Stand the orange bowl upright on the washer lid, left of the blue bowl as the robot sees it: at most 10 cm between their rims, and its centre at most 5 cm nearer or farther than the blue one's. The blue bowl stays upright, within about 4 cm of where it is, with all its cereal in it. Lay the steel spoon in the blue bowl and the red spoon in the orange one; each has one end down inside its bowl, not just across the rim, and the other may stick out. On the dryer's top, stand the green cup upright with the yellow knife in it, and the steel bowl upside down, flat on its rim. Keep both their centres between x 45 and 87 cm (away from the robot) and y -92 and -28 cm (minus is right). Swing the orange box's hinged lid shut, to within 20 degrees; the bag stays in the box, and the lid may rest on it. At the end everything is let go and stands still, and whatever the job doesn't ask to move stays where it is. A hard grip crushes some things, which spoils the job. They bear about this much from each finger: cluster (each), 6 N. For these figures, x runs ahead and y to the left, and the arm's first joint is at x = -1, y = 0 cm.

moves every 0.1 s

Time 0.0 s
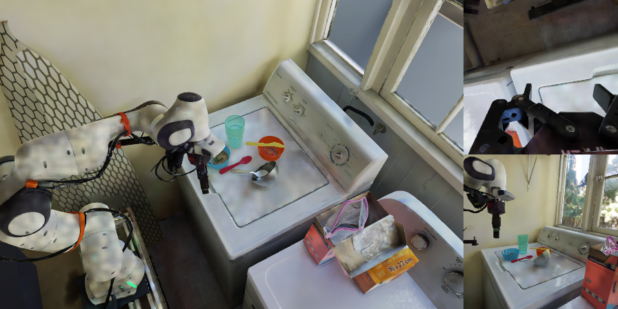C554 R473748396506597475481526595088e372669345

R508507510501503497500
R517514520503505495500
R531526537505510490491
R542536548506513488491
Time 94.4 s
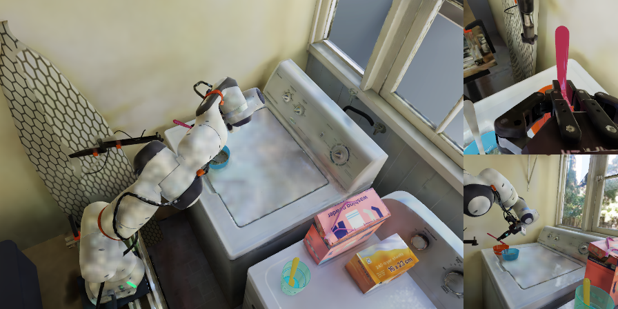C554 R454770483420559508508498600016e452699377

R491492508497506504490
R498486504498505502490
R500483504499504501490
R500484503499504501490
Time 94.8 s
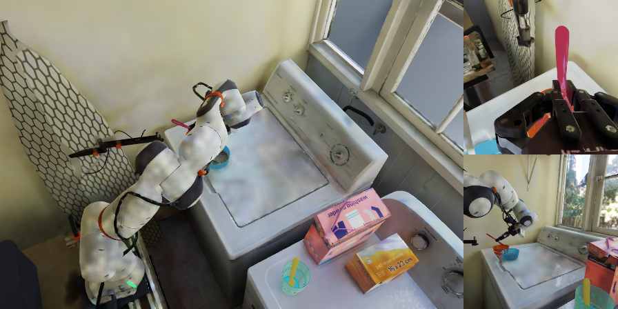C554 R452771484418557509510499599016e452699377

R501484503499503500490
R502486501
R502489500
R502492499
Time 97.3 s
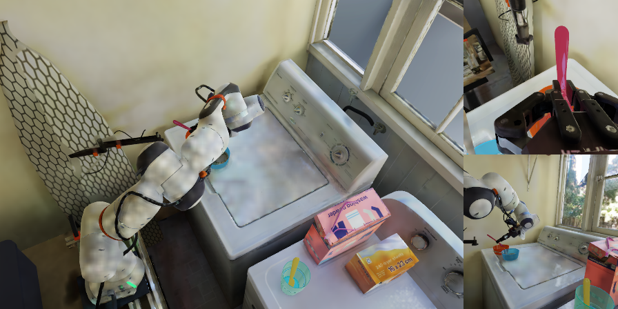C554 R453775483417555510513502599016e454701377

R503538505502500496490
R502528504501499496490
R502518504501499495490
R502511504501499495490
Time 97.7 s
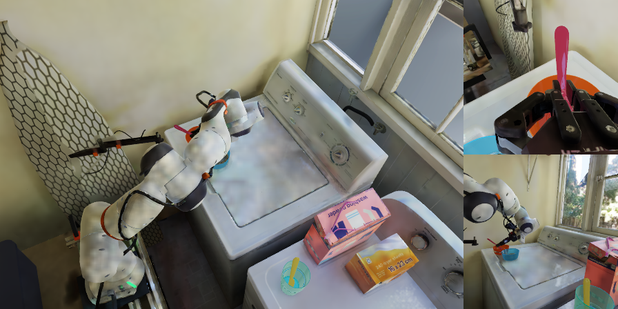C554 R453781483417555510513502599016e455703378

R503508504502499495490
R503507504502499495518
R503507504501499495518
R502506503501500496518
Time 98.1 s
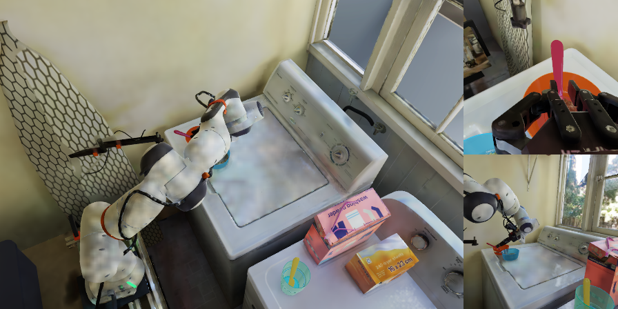C554 R454782484418557510513501599027e455703378

R501504502501500497510
hold
hold
R499500497
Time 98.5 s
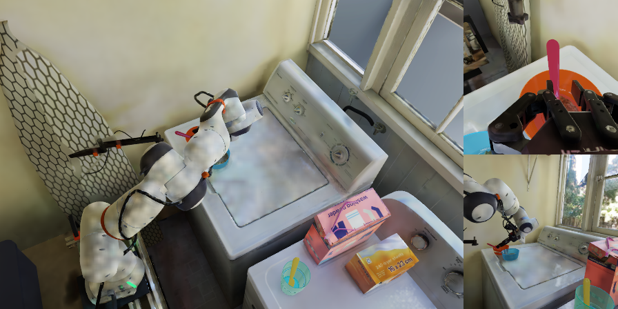C554 R454783485419558511513499599034e455703379

R499499497
R499499497
R500498498
R500498498
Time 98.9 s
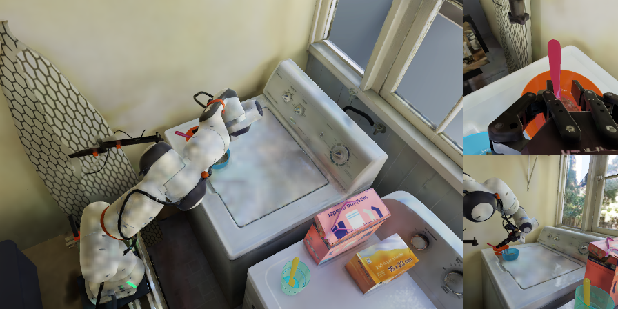C554 R454783485420559510513500599034e455703378

hold
hold
hold
hold
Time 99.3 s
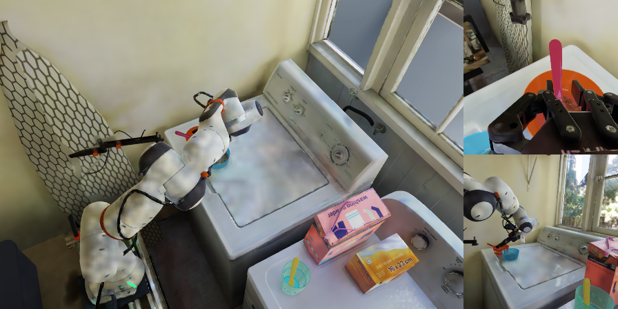C554 R454783484420559510513500599034e454702378

hold
R502487501
R504475501
R510462500500500498505
R515452498499499495505
R525447494498498487518
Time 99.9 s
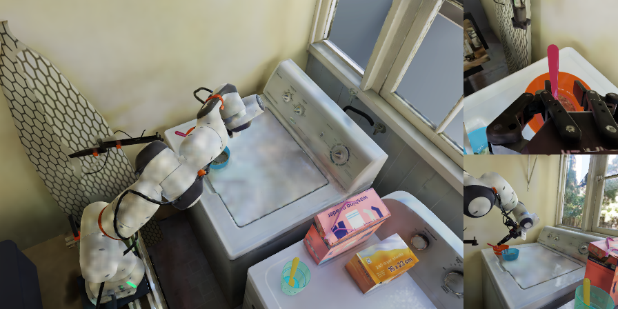C554 R457776484423563511512497599040e452699377

R534447491496497479514
R542449487494497472528
R546451486493496468519
R545455486493497468529
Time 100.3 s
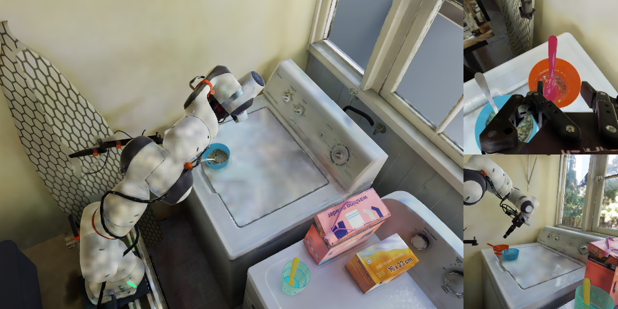C554 R470761481443582508508495600063e444690376

R543459486493497470523
R536468487494499476521
R530475489494499481512
R520486493495500488505
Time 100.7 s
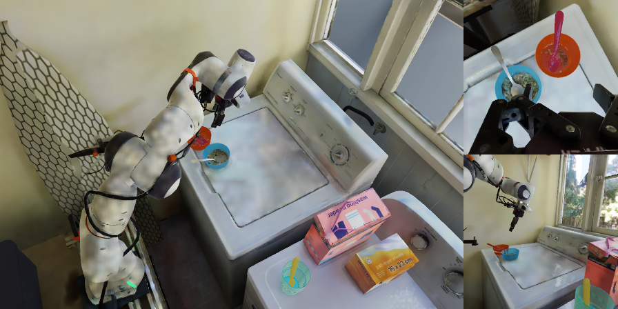C554 R479751478466594504503497600088e437684376

R513495497496501494500
R507500499497501498500
R505502500
R505502500
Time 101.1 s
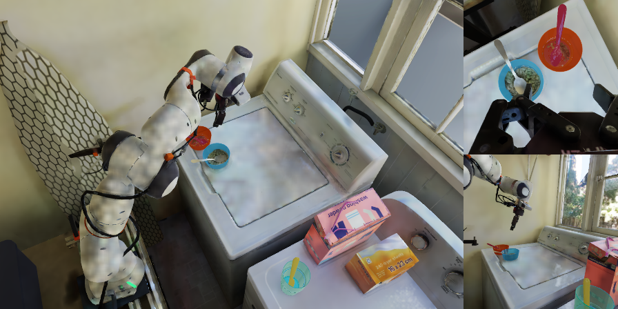C554 R481750477469595503503498600088e436683376

R504502501
R503501502
R501500502
R500500502
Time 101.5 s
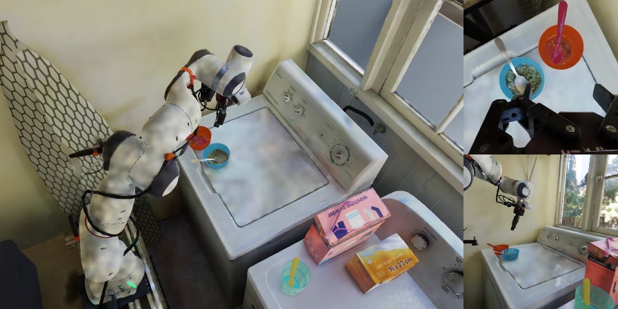C554 R482750477470595502504499600088e436684376

hold
hold
hold
hold
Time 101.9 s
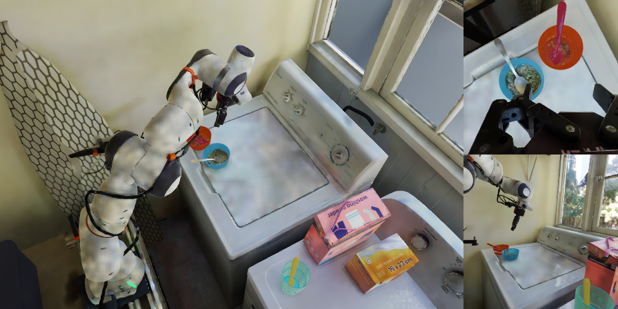C554 R482750478469595501504500600088e437685377

hold
hold
hold
hold
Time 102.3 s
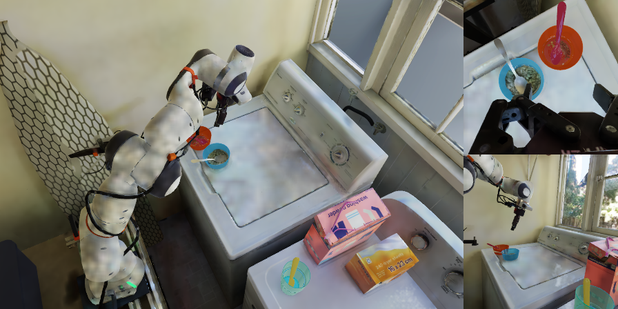C554 R482750478469595501504500600088e437685377

hold
hold
hold
hold
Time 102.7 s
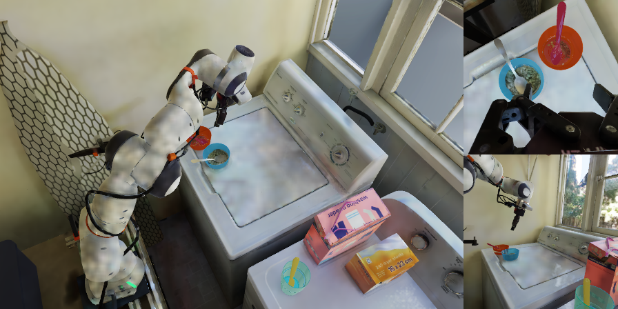C554 R482750478469595501504500600088e437685377

hold
hold
hold
hold
